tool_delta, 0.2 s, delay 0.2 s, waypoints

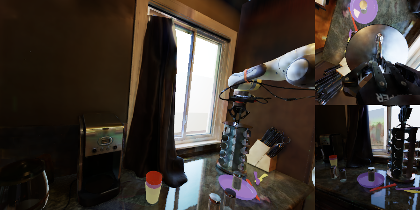R 582 147 886, -1 100 -1, -81 0 59, 16. Camera 501, 1 8 100, 100 -9 0

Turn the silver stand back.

R500499500500500515484
